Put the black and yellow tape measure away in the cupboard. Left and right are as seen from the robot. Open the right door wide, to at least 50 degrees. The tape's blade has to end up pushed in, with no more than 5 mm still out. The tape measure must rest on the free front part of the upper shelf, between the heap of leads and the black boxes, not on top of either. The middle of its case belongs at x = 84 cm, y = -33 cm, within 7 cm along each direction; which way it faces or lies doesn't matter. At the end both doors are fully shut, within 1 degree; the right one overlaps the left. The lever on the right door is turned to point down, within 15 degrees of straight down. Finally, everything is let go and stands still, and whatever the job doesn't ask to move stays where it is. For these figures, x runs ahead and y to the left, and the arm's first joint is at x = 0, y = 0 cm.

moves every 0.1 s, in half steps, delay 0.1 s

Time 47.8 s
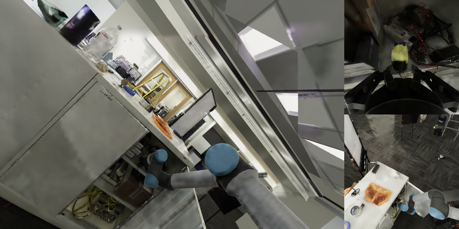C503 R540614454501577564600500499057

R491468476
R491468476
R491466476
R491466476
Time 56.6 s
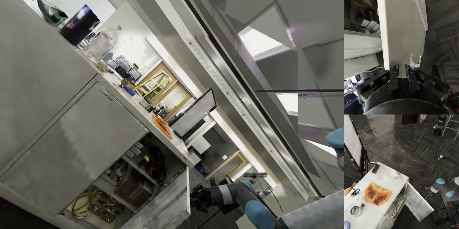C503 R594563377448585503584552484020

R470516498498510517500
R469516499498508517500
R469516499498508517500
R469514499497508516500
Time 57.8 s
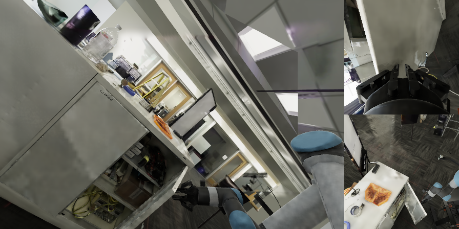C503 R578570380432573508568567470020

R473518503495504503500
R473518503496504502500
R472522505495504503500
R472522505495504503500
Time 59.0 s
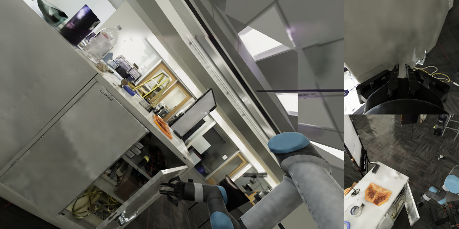C503 R565579384429570509561567458020

R472522507495506503500
R472522507495506503500
R472522507495504503500
R473522506495504503500
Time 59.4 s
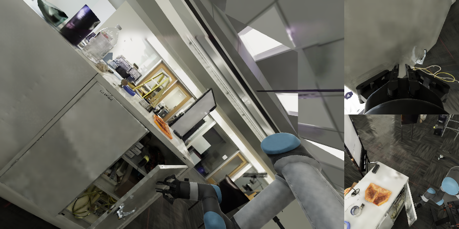C503 R560582386428569510558567454020

R475522507496506502500
R474522509499506502500
R472522510499508502500
R472522510499508502500
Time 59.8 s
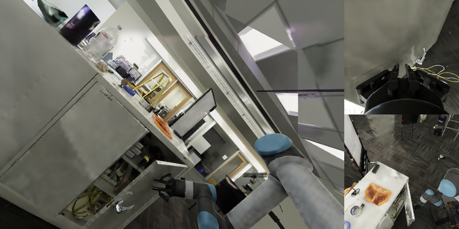C503 R556585389428568512555567451020

R474522509496508502500
R475522510497506500500
R475524510497508500500
R475524510499508502500
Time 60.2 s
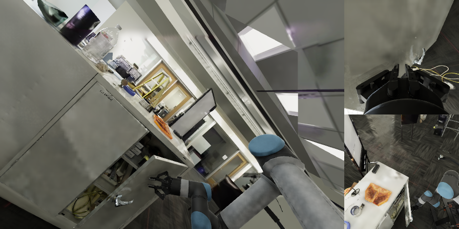C503 R551589392428568515552567447020

R475522510499508502500
R477522511499508502500
R475522513498508499500
R477524511498510499500
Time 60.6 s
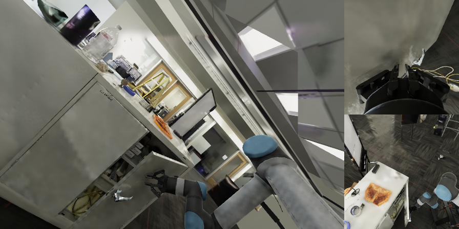C503 R547592394428567518549567444020

R475524513500510500500
R478524513499510502500
R477524514499508502500
R478522513498508499500
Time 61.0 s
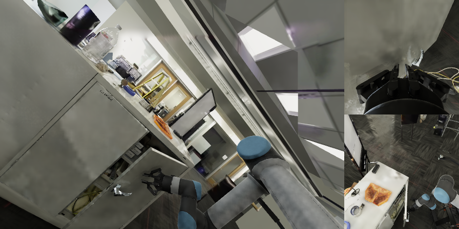C503 R543595398429567523545567441020

R478522513500508500500
R478522513500510500500
R480524514500510500500
R478524516498510499500
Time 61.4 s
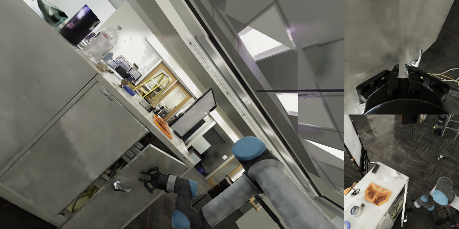C503 R540598401431567527542567439020

R478524516498508499500
R477524514499510502500
R480524514500510500500
R481522513500510500500
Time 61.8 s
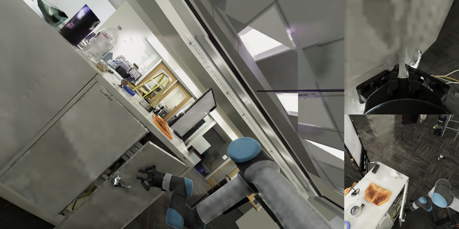C503 R536601405433567531538567436020

R481522515498508499500
R481522515497508500500
R480524517497508500500
R481524515500510500500
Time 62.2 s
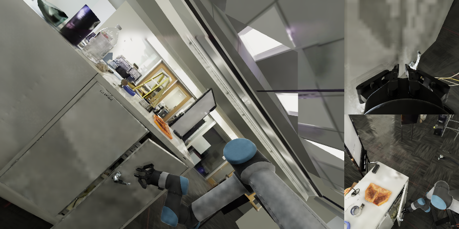C503 R533604409435567535534567434020

R481526515500510500500
R483524517500510500500
R481524515497508500500
R482524514498508499500
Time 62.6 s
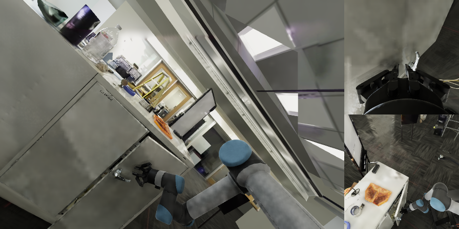C503 R530607413437567539530567432020

R484524515498508499500
R484524518500510500500
R483522520499510502500
R483522520499510502500
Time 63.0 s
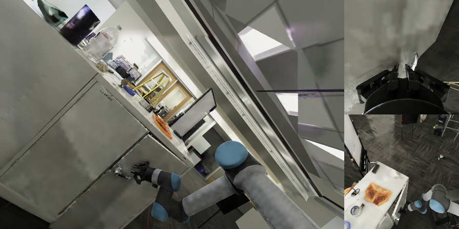C503 R527610418439567543525567431020

R484522518498510499500
R484522518498510499500
R484522518498510499500
R484522518499508502500
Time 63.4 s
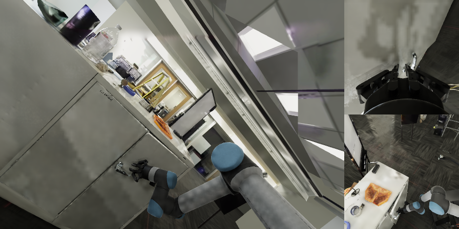C503 R525612422442567547521567429020

R485518517498508499500
R488514516498508499500
R490512515498508499500
R490512515499508502500
